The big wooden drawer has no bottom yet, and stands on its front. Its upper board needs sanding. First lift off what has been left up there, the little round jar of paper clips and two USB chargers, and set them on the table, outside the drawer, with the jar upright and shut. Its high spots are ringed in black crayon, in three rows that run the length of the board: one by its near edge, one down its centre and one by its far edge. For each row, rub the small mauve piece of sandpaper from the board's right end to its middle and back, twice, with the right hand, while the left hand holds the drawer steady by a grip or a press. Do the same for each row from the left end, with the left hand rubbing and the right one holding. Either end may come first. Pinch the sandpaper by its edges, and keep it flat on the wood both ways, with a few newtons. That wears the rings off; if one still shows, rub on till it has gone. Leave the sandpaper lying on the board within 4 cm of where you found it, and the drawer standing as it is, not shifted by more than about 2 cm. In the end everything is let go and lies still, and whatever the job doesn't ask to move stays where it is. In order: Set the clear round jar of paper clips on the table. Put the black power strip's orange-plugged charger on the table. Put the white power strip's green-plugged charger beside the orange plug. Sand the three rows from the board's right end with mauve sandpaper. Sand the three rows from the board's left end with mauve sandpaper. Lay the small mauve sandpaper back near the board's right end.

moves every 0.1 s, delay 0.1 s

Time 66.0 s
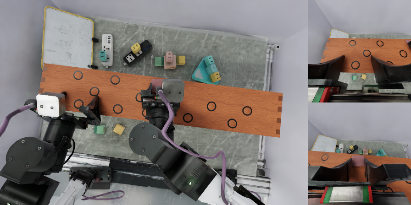C586 R505620272501532595600503498043 L450620265511534593599500488092

R478538492488489495490 L494565478472501510500
R479538492488490495490 L494565478472501510500
R479539492488490495490 L493566478472501510500
R503540494486495481490 L493566478472501510500
R528541496485501466490 L493565478472501510500
R535540495485505466490 L493566478472501510500
R541538494486508469490 L493566478472501510500
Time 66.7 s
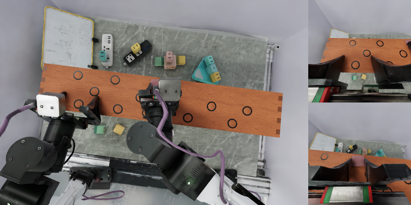C586 R504620272502533594600497499043 L450620265511534593599500488092

R545537493486510473490 L493566478472501510500
R551536491487512474490 L493565478472501510500
R558536490487513474490 L493565478472501510500
R564535490487514474490 L493565478472501510500
R570536489486513474490 L493566478472501510500
